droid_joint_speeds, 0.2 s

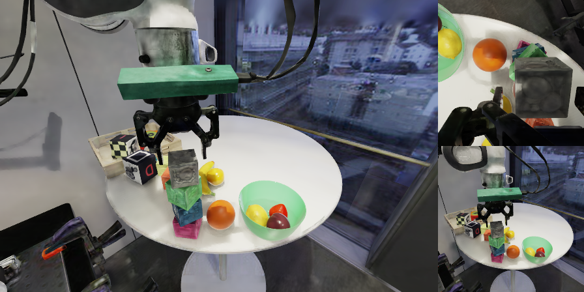R joints -22 -16 2 -142 1 127 -79, 412 -150 203, 0 0 -100, -86 51 0, 80. Camera 255 -418 399, 60 63 -48, 72 -69 -1

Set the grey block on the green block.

[0.00, -0.16, 0.00, 0.26, 0.00, -0.42, 0.00, 0.10]
